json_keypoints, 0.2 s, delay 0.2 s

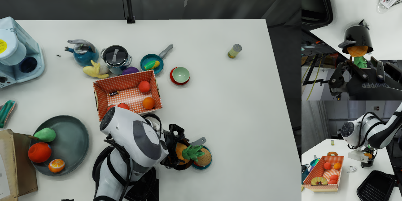R 445 -126 112, -30 -66 -69, 92 -38 -4, 74. Camera 450 0 782, 29 -3 -96, -11 -99 0
{"arm": {"points": [480.9, -47.3, 194.7, 401.5, -108.5, 113.7, 488.6, -144.4, 110.2]}}

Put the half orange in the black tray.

{"arm": {"points": [538.7, 9.0, 260.5, 463.4, -48.0, 174.8, 541.9, -83.4, 172.7]}}
